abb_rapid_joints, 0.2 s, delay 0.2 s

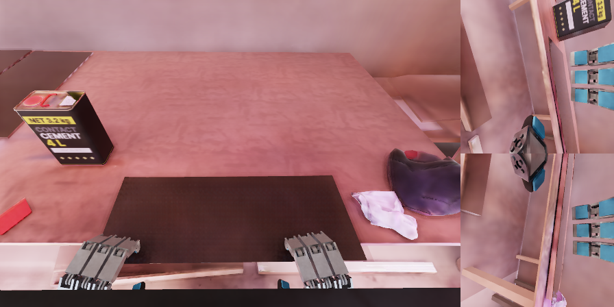R joints 97 -87 -14 55 -117 -111 -65, 284 -152 10, 70 9 -71, -67 40 -62, 70, tips -101 -54 143, -118 -138 144, -92 -157 141, -65 -174 139. L joints -88 -76 22 84 131 -107 89, 279 233 17, 69 -5 -72, 70 32 64, 66, tips -102 57 140, -113 137 142, -85 153 141, -55 164 136. Torso joints 455. Base. Head 0 47. Camera 128 1 603, 68 -1 -73, -1 -100 1
T_ROB_R: MoveAbsJ [96.7,-87.4,-13.8,55.2,-116.7,-111.0,-64.7], vmax, fine, tool0;
T_ROB_R: g_MoveTo 69.9;
T_ROB_R: Set_thumb [-100.7,-54.2,142.5];
T_ROB_R: Set_index [-117.8,-138.3,144.2];
T_ROB_R: Set_middle [-92.2,-157.3,141.5];
T_ROB_R: Set_ring [-65.1,-173.9,138.6];
T_ROB_L: MoveAbsJ [-88.2,-76.4,21.5,83.6,131.4,-107.3,89.5], vmax, fine, tool0;
T_ROB_L: g_MoveTo 65.9;
T_ROB_L: Set_thumb [-101.6,56.6,140.4];
T_ROB_L: Set_index [-112.9,137.0,142.5];
T_ROB_L: Set_middle [-85.4,152.9,140.8];
T_ROB_L: Set_ring [-55.5,164.0,136.4];
Set_torso [455.0];
Set_base [0.0,0.0,0.0];
Set_head [0.0,46.9];

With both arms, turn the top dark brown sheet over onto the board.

T_ROB_R: g_MoveTo 71.3;
T_ROB_R: Set_thumb [-100.6,-54.4,142.4];
T_ROB_R: Set_index [-117.6,-138.0,144.2];
T_ROB_R: Set_middle [-91.9,-156.8,141.4];
T_ROB_L: MoveAbsJ [-87.6,-80.8,20.3,79.4,131.0,-106.6,88.7], vmax, fine, tool0;
T_ROB_L: g_MoveTo 68.3;
T_ROB_L: Set_thumb [-101.6,56.8,140.3];
T_ROB_L: Set_index [-112.7,136.7,142.4];
T_ROB_L: Set_middle [-85.2,152.6,140.8];
T_ROB_L: Set_ring [-55.3,163.7,136.2];
Set_base [0.0,0.1,0.0];
Set_head [0.0,46.8];
